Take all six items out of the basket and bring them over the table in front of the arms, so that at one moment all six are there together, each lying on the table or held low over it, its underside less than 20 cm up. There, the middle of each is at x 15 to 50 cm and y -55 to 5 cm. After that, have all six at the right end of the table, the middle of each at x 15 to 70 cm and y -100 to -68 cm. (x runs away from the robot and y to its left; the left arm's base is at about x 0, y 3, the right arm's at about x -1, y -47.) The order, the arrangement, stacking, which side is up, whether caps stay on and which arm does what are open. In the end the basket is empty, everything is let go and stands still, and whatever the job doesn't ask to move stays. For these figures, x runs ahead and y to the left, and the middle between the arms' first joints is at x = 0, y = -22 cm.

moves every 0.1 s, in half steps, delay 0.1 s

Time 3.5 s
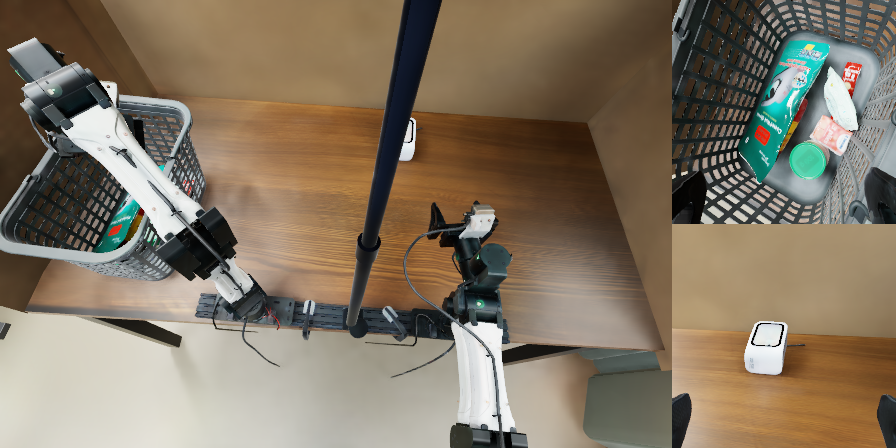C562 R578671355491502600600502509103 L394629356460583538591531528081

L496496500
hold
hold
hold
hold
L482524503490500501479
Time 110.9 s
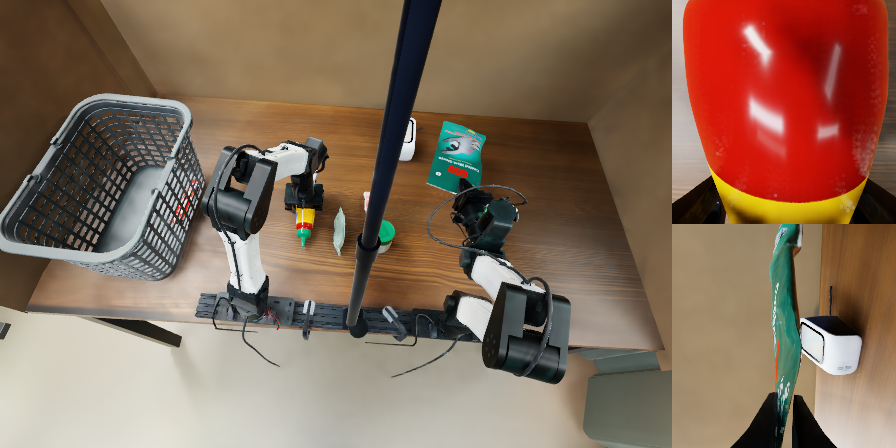C562 R587678376496517598494598483010 L484714372500600500600500497058

L505502486
L505502486
L505502486
L503498492
L502496496
L502496496
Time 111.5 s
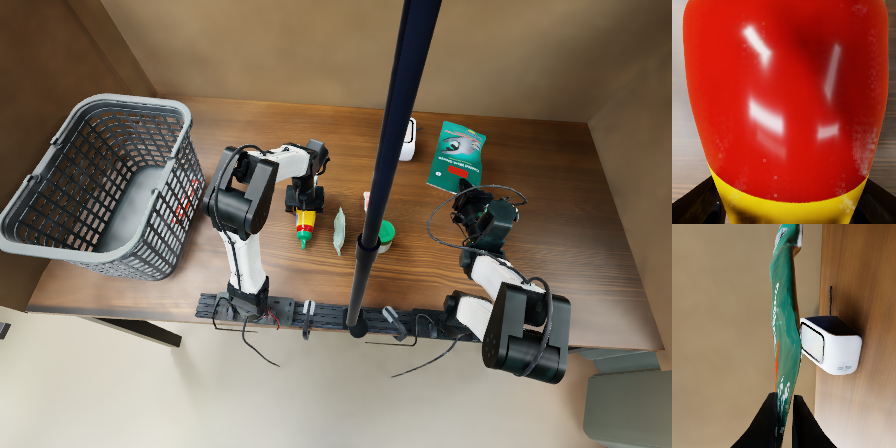C562 R587678376496517598494598483010 L484715371500600500600500496058

L502496496
L502496496
L500496498
L500496500
L500496502
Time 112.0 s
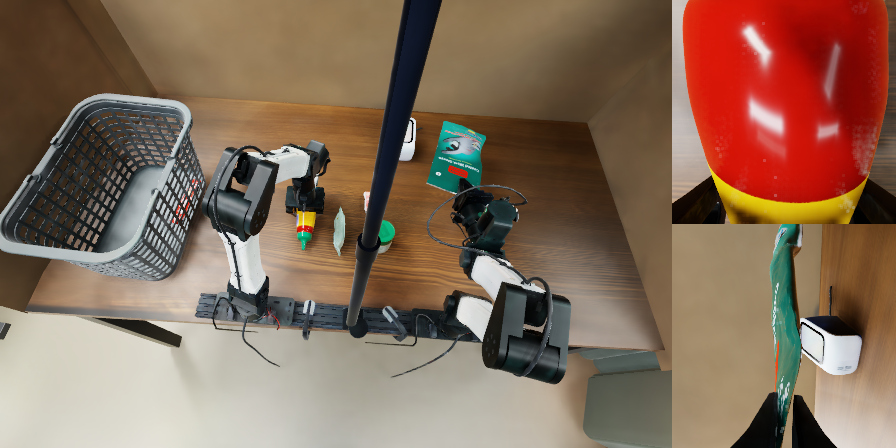C562 R587678376496517598494598483010 L485715370500600500600500496058

L500496502
L500496502
L500496502
L500496502
L500496502
L498496502
L498496502
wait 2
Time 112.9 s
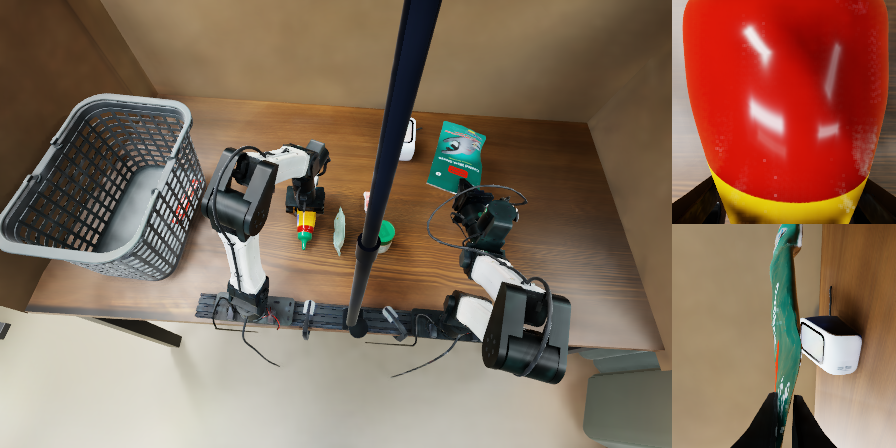C562 R587678376496517598494598483010 L485715370500600500600500496058

hold
L498498502500500502521
L498498502500500502521
L500496506500500502518
L501498508
L503462512
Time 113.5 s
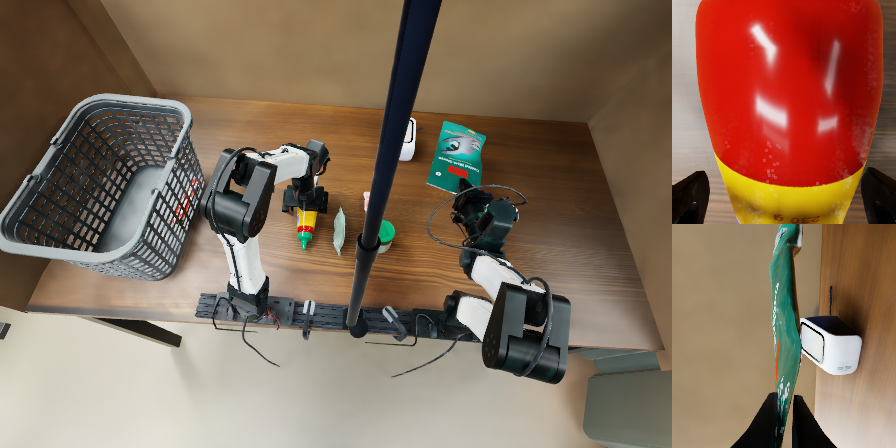C562 R587678376496517598494598483010 L485714370500600500600500496078

L505426516
L492392525508496495500
L478376528515494491500
L452378522519488486500
L435386519521486484500
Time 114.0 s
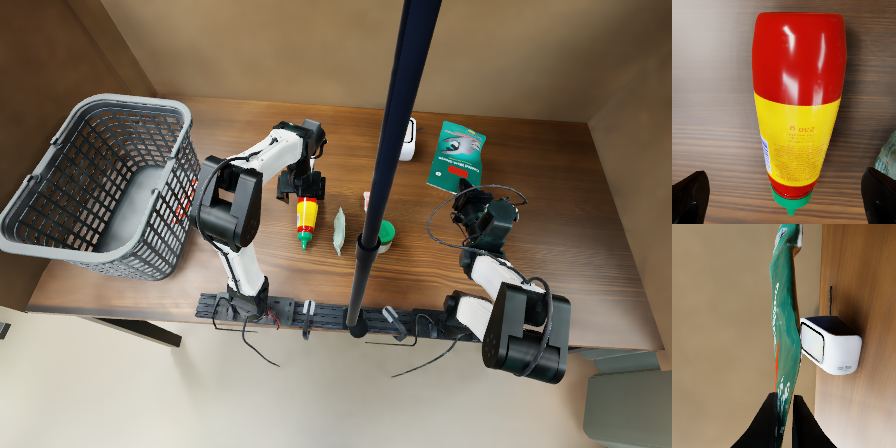C562 R587678376496517598494598483010 L482695371501600502600499499078

L427392514521486484500
L429392514521488484500
L429392514523490486476
L429392514525490488476
L423396512525490492489
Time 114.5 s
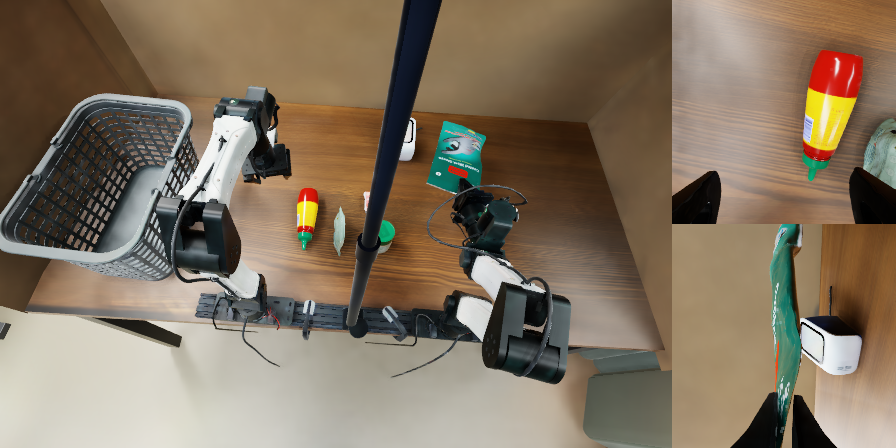C562 R587678376496517598494598483010 L464670371508598518599489513060

L419400515524492494500
L409408515524492498500
L405414516522494500500
L413434513518498503500
L421450518514502505500
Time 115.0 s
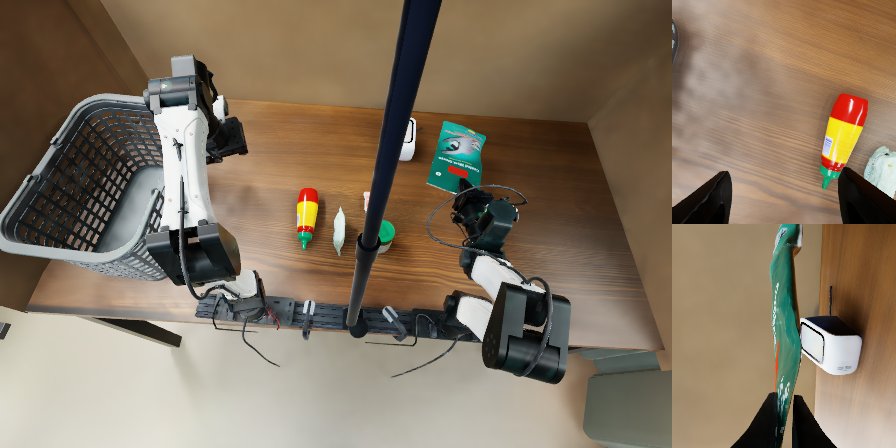C562 R587678376496517598494598483010 L444648371506593537596485524055

L427470520508504505500
L447488520504506504500
L443494521502506506500
L433492519503506508500
L417488521503504510500
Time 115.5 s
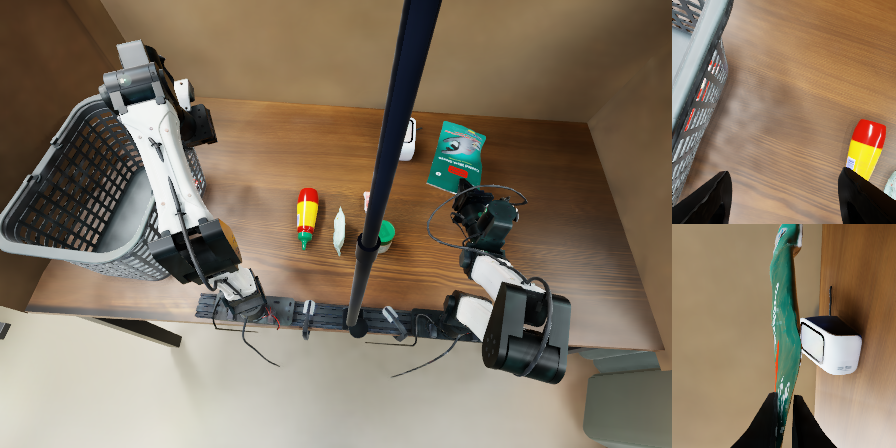C562 R587678376496517598494598483010 L430640372499589545596488526055

L437498519500506506500
L435502519499510508500
L427506520499510508500
L411506521499510512500
L433512519497510508500
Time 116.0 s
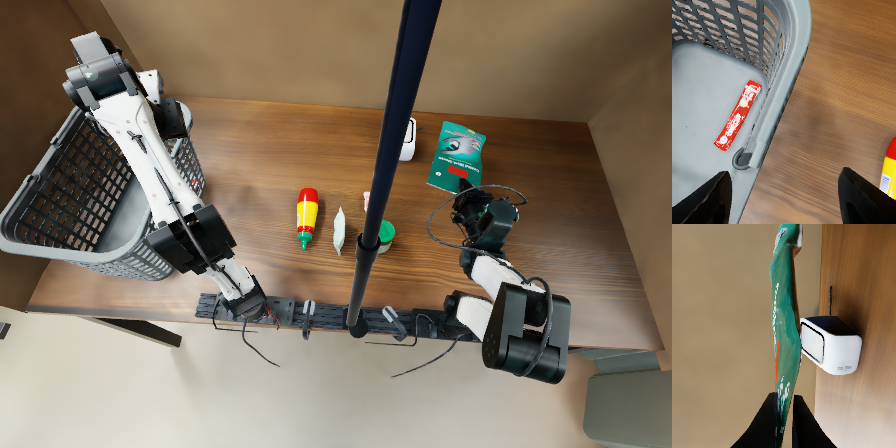C562 R587678376496517598494598483010 L416636372491587548596495526055

L431516520495514510500
L421518520495514512500
L407522520493514513500
L427524520493514509500
L429538520491518509500
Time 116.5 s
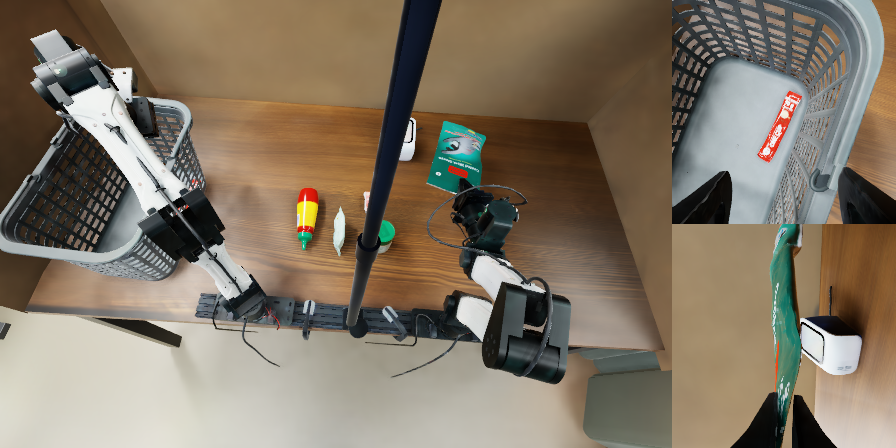C562 R587678376496517598494598483010 L401636373485587547597505523055

L427548518487522509500
L413556517485524509500
L429550520489520507500
L447566516484522501500
L459578515482524499500
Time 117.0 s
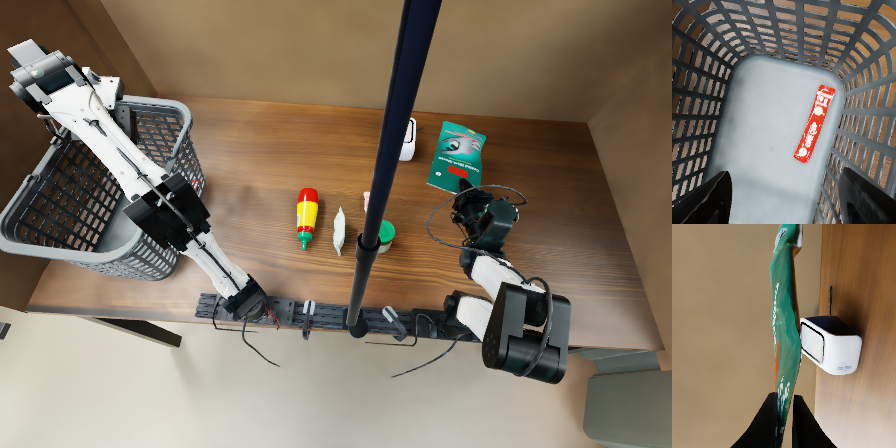C562 R587678376496517598494598483010 L389642374484589542599511513055

L455598514478526498500
L463588511480520496500
L480600506477520490500
L494608504475518486500
L500622502473520484500
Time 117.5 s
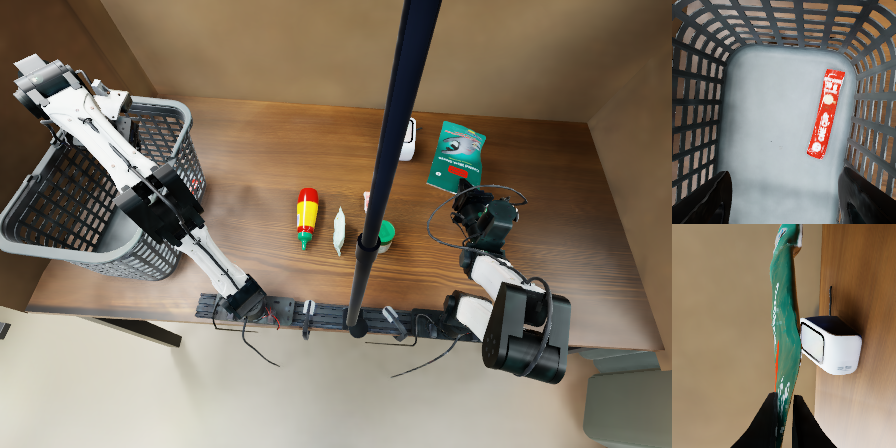C562 R587678376496517598494598483010 L385653374491593535599511498055

L496604504477516486500
L504606504477516486500
L512610505477518484500
L520622504472520480500
L515604507477516484500
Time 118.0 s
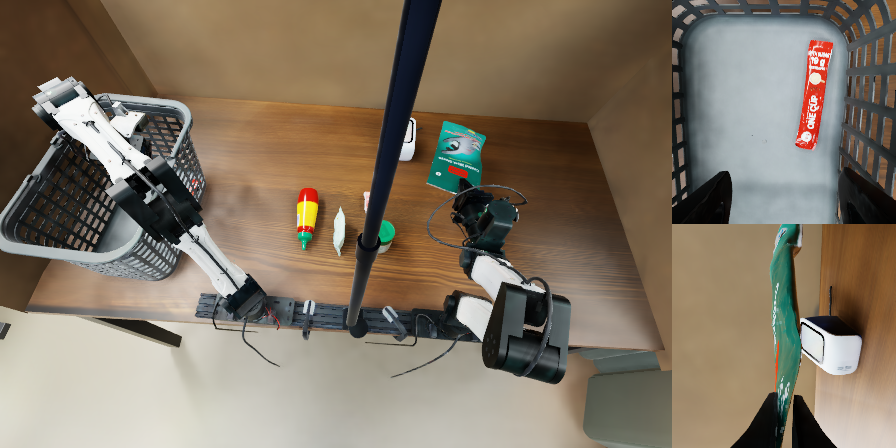C562 R587678376496517598494598483010 L388668373501597524599502489055

L515606507477516484500
L518608505477516484500
L522616502474518482500
L520606500477516484500
L514596499483514487500
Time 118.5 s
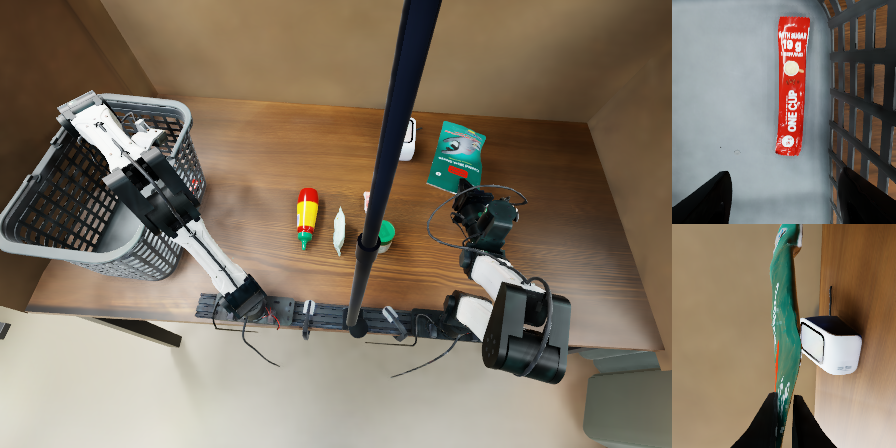C562 R587678376496517598494598483010 L391683374511599512598492481055

L508586499487510491500
L508582499487508491500
L510578499487508489500
L512574499487508489500
L510568497487506491500
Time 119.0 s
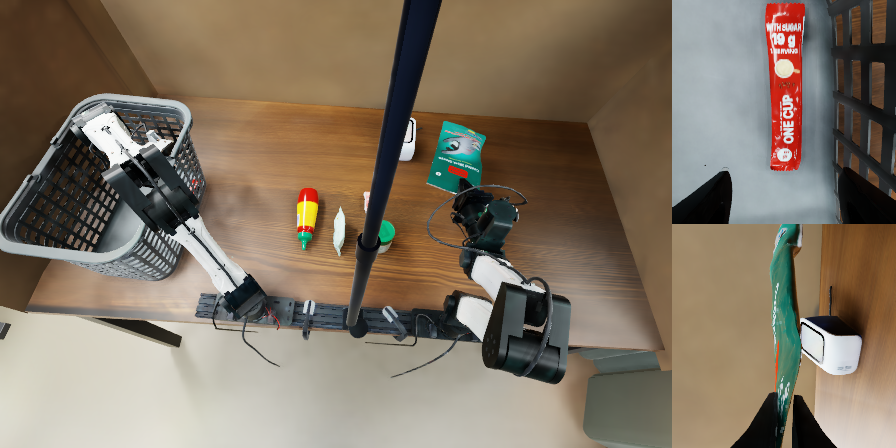C562 R587678376496517598494598483010 L392690374512599510597490478055

L510564497489506491500
L510562497489506493500
L510564497489506491500
L510562497489506491500
L510558497489506491500
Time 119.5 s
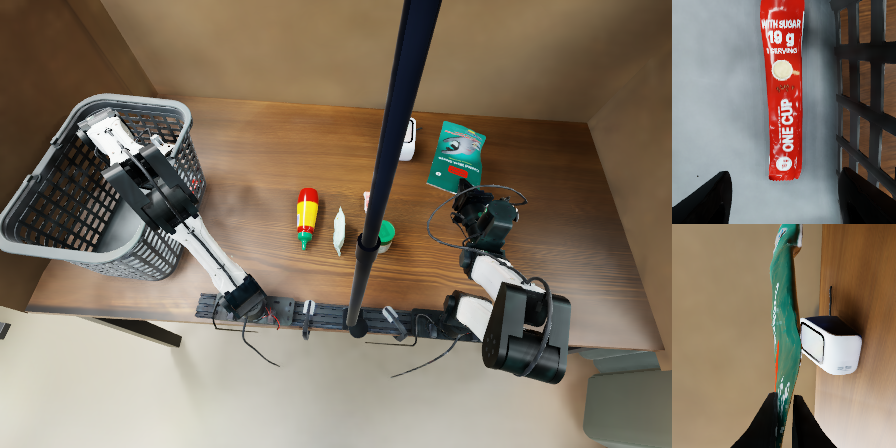C562 R587678376496517598494598483010 L392694374513599508597489477055

L510552497489504493500
L510548497489504493500
L508546497491504493500
L508544497491504493500
L508544497491504493500
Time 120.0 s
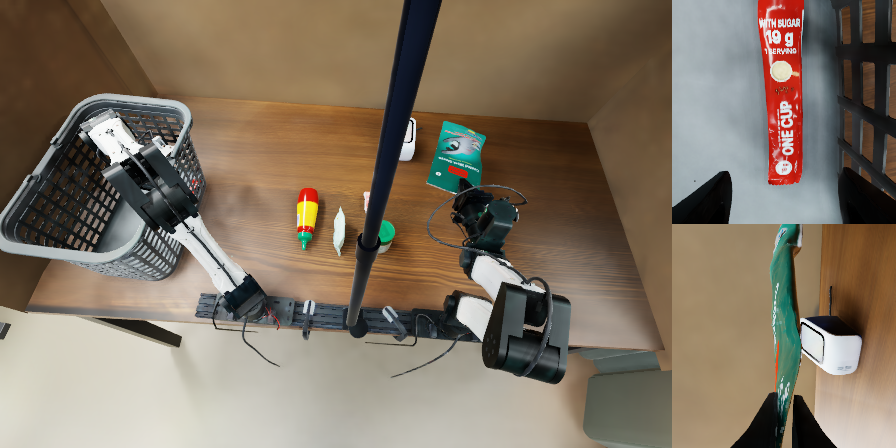C562 R587678376496517598494598483010 L392696374514599507596488476055

L508538497491504493500
L506522498496502496500
L502508500
hold
hold
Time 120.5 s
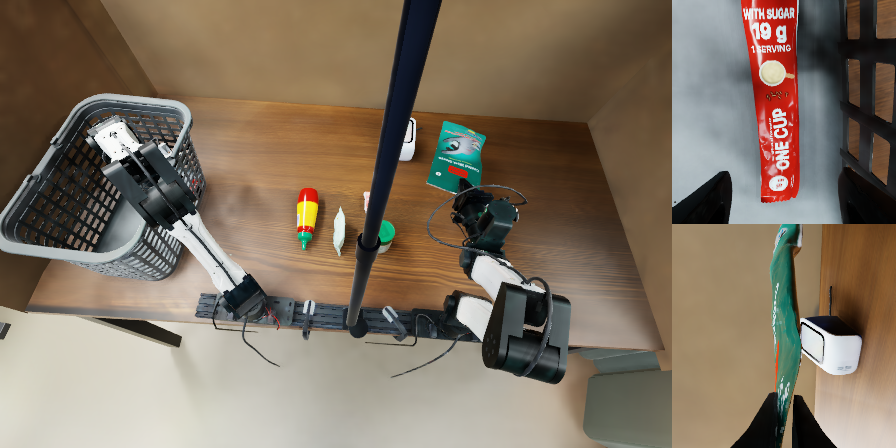C562 R587678376496517598494598483010 L393701374517598503596484476055

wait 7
L504522494500498500500
L507540489500496500500
L509536485
L505526490500494500500
L498522496500492502500
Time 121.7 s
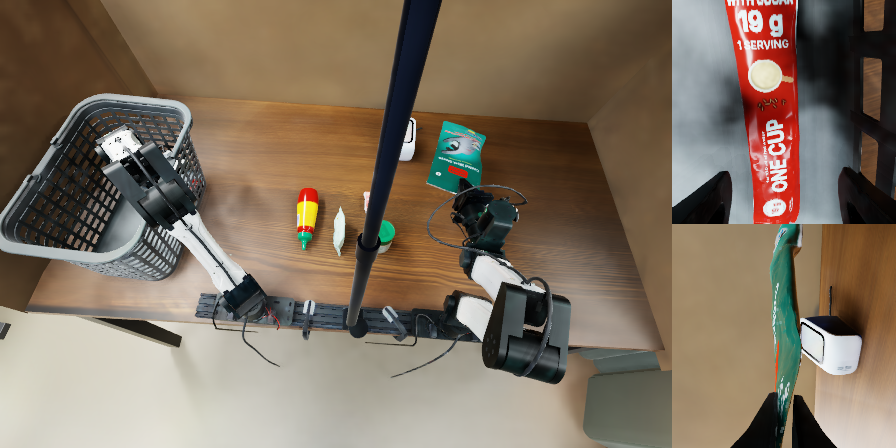C562 R587678376496517598494598483010 L395708373517598503596484476055

L498522494500492500500
L498518494500492500500
L498518494500492500500
L498518494498492500500
L498514494498494498500
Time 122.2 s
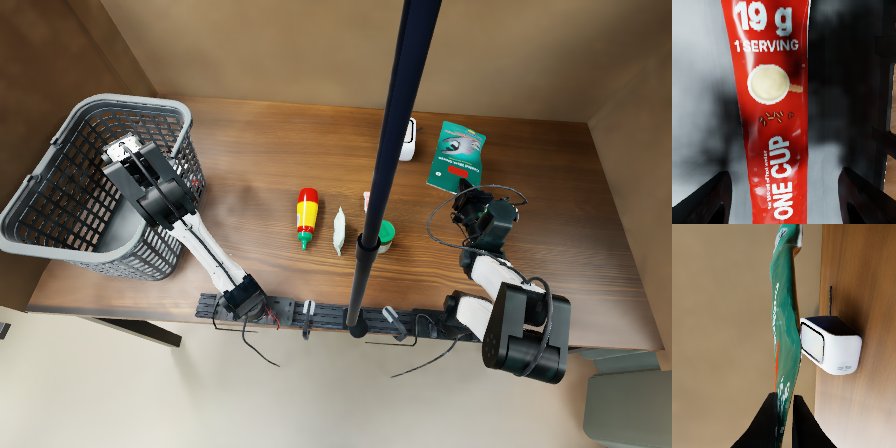C562 R587678376496517598494598483010 L395712373516599504596486477055

L498516494498494498500
L498518494498494498500
L500516494498494498500
L500516494498494498500
L498516494498494498500
L498518496498496496500
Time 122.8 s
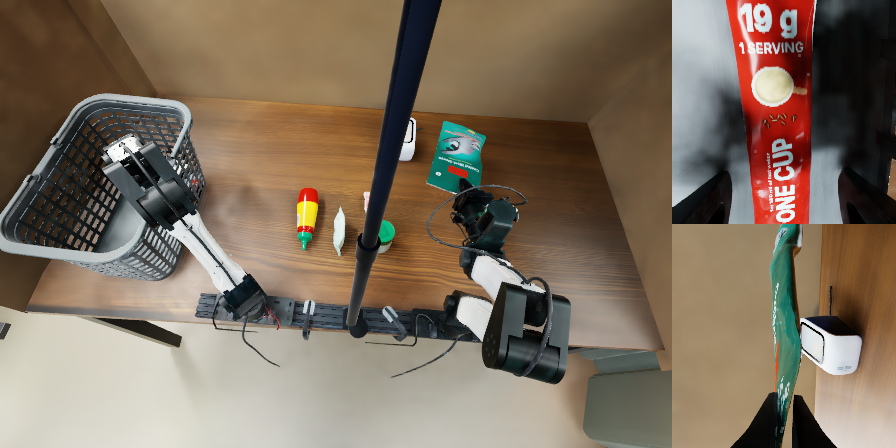C562 R587678376496517598494598483010 L394712373515599505596486477055

L498516496498496496500
L498516494498496496500
L498514496498496498460
L498514496498496496460
L500512494496496496467
L500512494496496496475
L500510494496496496475
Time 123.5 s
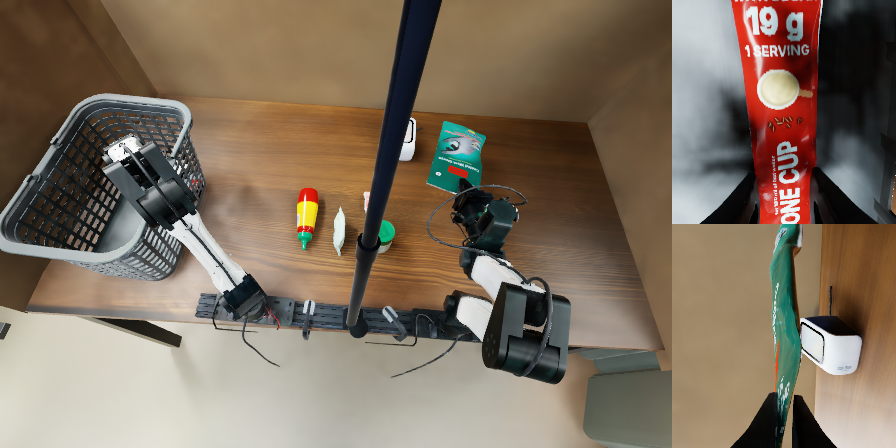C562 R587678376496517598494598483010 L394713373515599505596487477026

L500510494496496496475
L500510496
L500510498
L500510498
L500510498
L490472505
L483434511498496498490
L471390516507496507490
L458358525520494520490
L457340520526492528490
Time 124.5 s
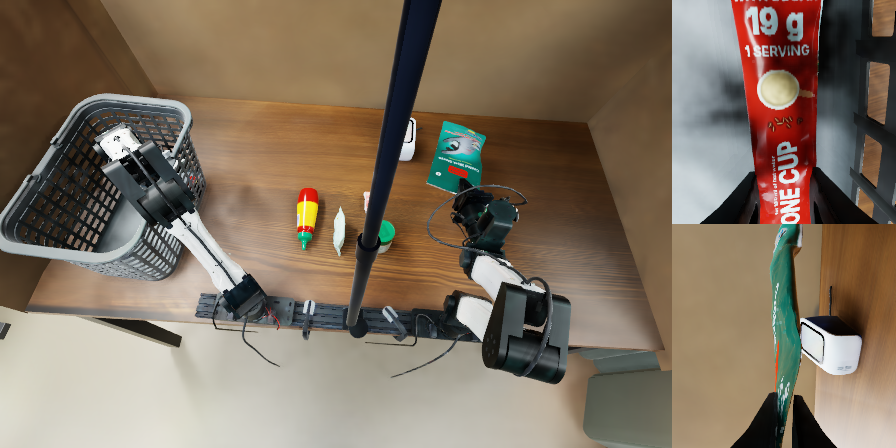C562 R587678376496517598494598483010 L394705373519598501596482479026

L459318513531492534490
L469352511528492528490
L472352506529492530490
L476350502526492528490
L476328502531490532490
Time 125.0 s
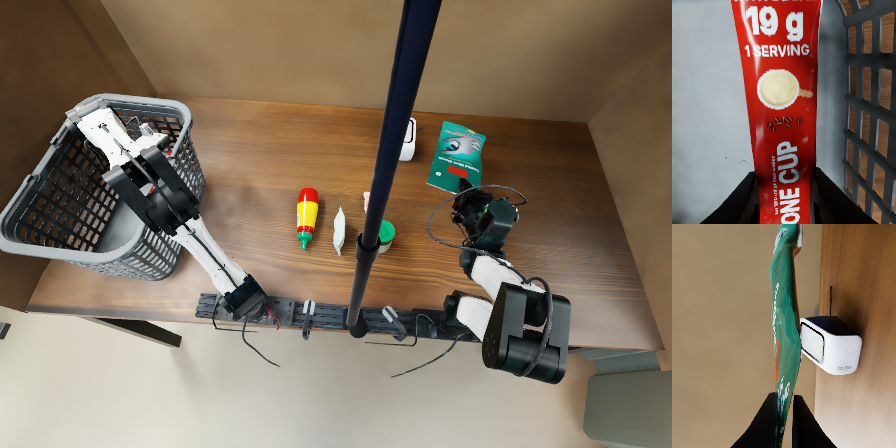C562 R587678376496517598494598483010 L389683375506599514598497480026

L480356502526492528490
L484350497529490530490
L500346498528488528490
L512326499535486531490
L514356497530488526490
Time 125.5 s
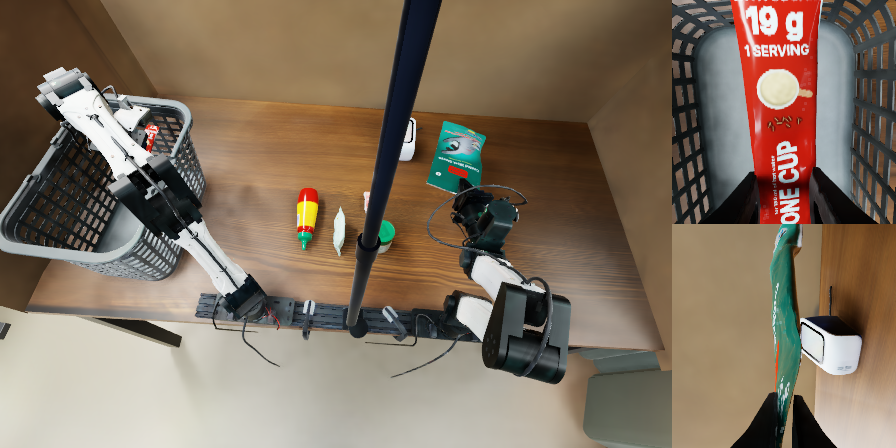C562 R587678376496517598494598483010 L386658377490596527598514487026

L544360502534488521490
L573368508536486517490
L591382513537488511490
L595394506537488507490
L590418501532488501490
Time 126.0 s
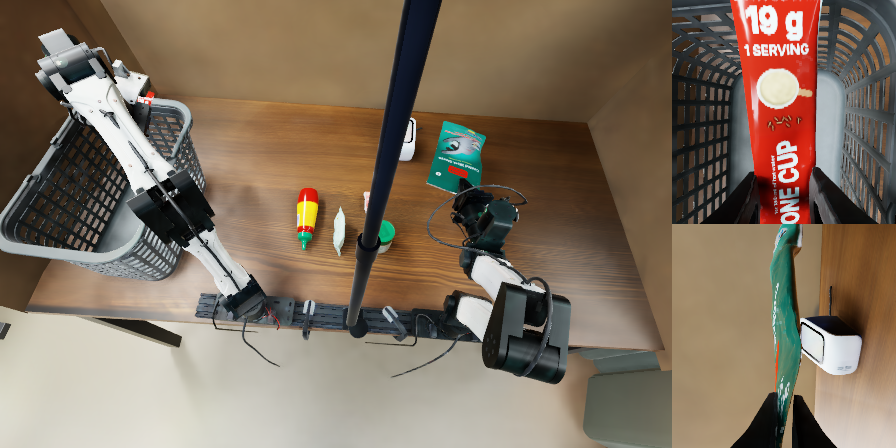C562 R587678376496517598494598483010 L396640380481589542597524494026

L568448498522490498490
L568464502520492494490
L574472502519492492490
L591468503523494490490
L572464496522494494490
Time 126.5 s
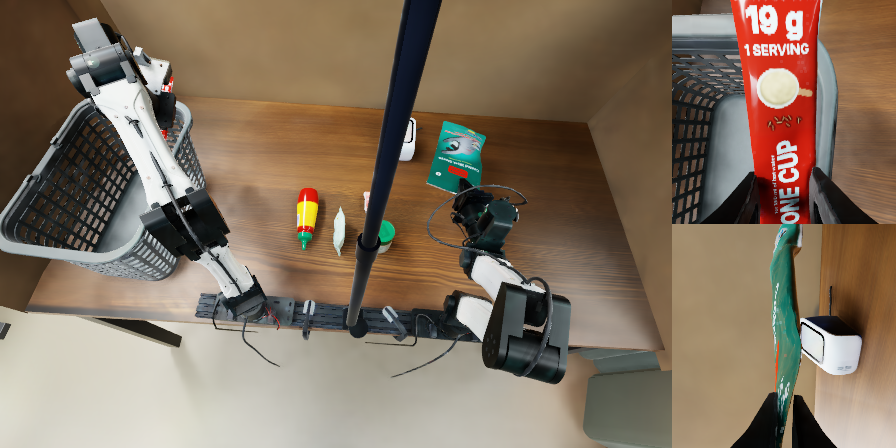C562 R587678376496517598494598483010 L413636384484584552598519499026

L572468494519494492490
L578480496517496489490
L588488499515498487490
L568484495513496489490
L564488493513496489490
